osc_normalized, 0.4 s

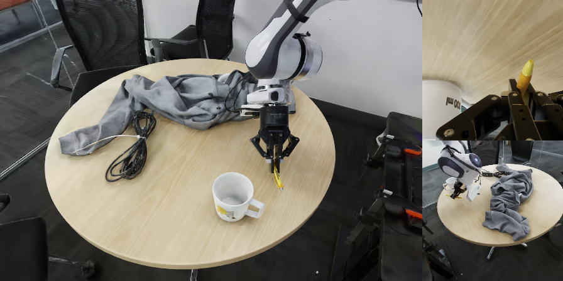R 462 101 40, -30 60 -74, -87 -49 -4, 10. Camera 410 588 604, 31 -63 -71, -90 -44 0

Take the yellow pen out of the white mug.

[-0.002, -0.003, 0.005, -0.003, 0.005, 0.006, 0.99]
